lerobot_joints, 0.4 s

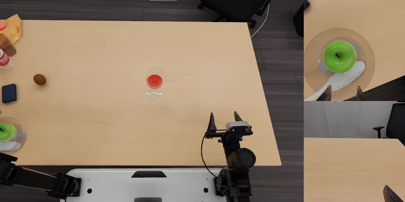R joints -1 1 0 1 -5 2, 248 -292 159, 100 7 -2, 7 -100 -3, 88. L joints 72 101 99 -88 27 97, 171 583 188, 40 -14 -91, -40 -92 -4, 26. Camera -21 -3 904, 40 -1 -91, -1 -100 1
{"right_j1.pos": -0.8, "right_j2.pos": 0.8, "right_j3.pos": 0.5, "right_j4.pos": 1.5, "right_j5.pos": -4.5, "right_j6.pos": 1.5, "right_grip.pos": 100, "left_j1.pos": 72.5, "left_j2.pos": 100.8, "left_j3.pos": 99.0, "left_j4.pos": -88.3, "left_j5.pos": 26.8, "left_j6.pos": 97.0, "left_grip.pos": 30}

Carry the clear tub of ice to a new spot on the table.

{"right_j1.pos": -0.8, "right_j2.pos": 0.8, "right_j3.pos": 0.5, "right_j4.pos": 1.5, "right_j5.pos": -4.5, "right_j6.pos": 1.5, "right_grip.pos": 100, "left_j1.pos": 72.9, "left_j2.pos": 104.8, "left_j3.pos": 104.1, "left_j4.pos": -94.1, "left_j5.pos": 25.9, "left_j6.pos": 104.5, "left_grip.pos": 30}
